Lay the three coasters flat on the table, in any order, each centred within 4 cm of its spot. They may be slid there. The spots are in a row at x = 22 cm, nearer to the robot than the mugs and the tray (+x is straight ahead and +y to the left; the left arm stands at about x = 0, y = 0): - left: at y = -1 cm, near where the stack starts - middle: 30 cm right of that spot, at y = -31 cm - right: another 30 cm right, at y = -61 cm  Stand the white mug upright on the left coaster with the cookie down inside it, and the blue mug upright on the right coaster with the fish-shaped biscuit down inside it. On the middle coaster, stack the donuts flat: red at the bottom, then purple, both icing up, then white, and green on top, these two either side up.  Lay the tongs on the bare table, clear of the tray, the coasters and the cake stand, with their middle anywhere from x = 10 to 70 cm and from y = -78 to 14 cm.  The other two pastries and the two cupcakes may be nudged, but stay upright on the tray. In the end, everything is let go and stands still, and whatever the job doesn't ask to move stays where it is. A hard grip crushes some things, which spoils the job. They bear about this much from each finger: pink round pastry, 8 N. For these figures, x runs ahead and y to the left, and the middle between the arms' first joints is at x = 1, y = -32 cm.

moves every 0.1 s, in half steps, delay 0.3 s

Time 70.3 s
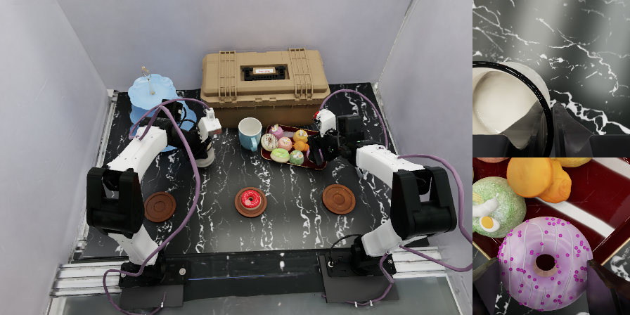C559 R565716384464571560586501551061 L472703374567571521532497405007

R498466508507502500490 L437496441505470503494
R497464512507502500490 L437500441503472502494
R499466513509502501490 L435502437502470504494
R499470513507502500490 L435504433500470504494
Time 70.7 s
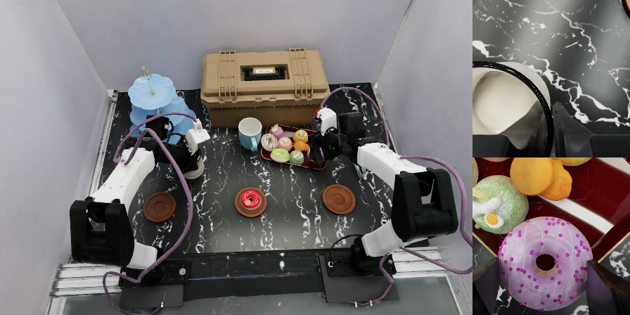C559 R566715383464573559586502550061 L464702363564571530544498410007

R499486506 L438510428497472505494
L434514423493472503494
R498504499 L434518423493472503494
R498504499 L436520424492474502494
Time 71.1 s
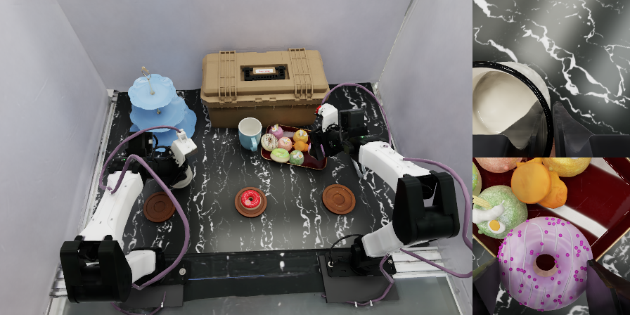C559 R565710384464570561586500550061 L455700354560569541556501417007

R498504499 L461518441492486502494
L473528451492494502494
L483536459493498500494
L480542460494496499494
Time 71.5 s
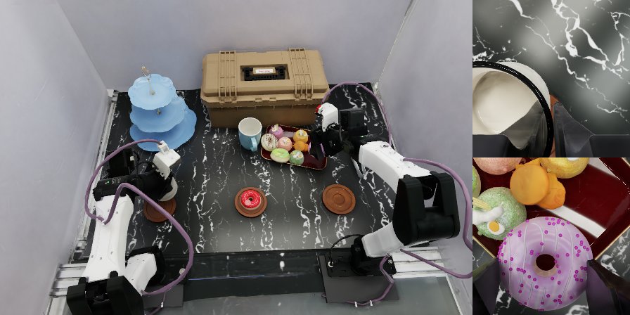C559 R566710384465571562587500550061 L445700345551569551570502428007

L481536463
L493524473
L501524482
L508526486499506497494
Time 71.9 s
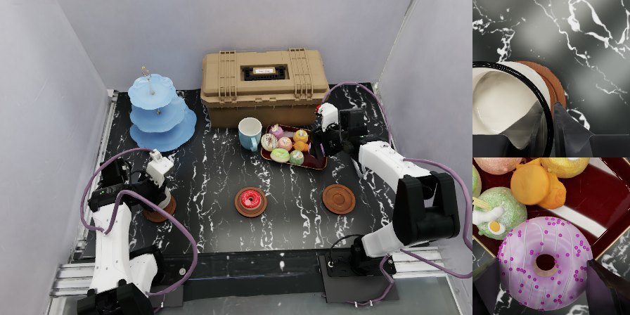C559 R565710384465571561587500550061 L440703339547571552574501433007

L509530489499506497494
L507528492
L504526498
L502522501
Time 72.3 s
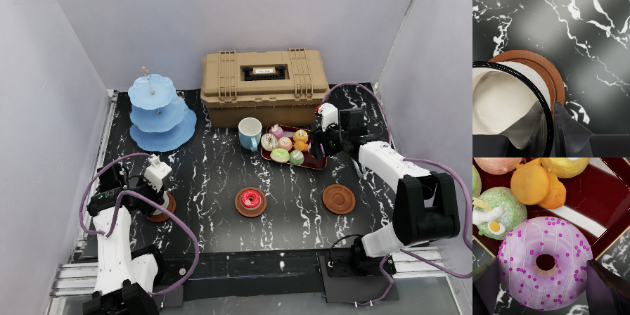C559 R565710384465571561587500550061 L439706337547572552574500433007

L502518501
L502512501
L503508502
L503508499
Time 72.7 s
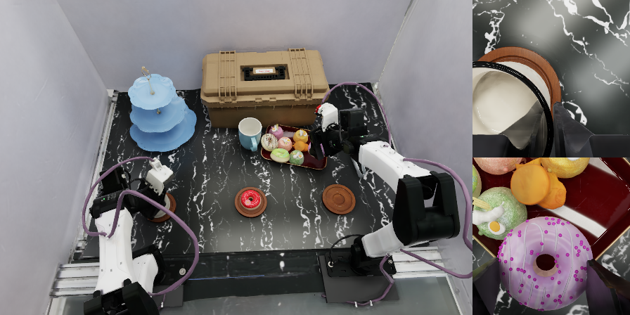C559 R565710384465571561587500550061 L440709336547572551574500433007

L504508498
L504508498
L504508498
L503504499
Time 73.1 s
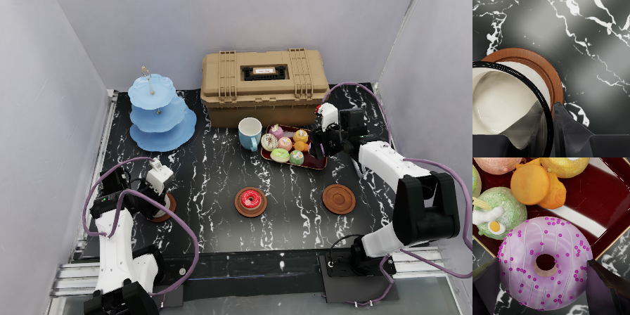C559 R565710384465571561587500550061 L440709337547572552574500433007

hold
hold
hold
hold
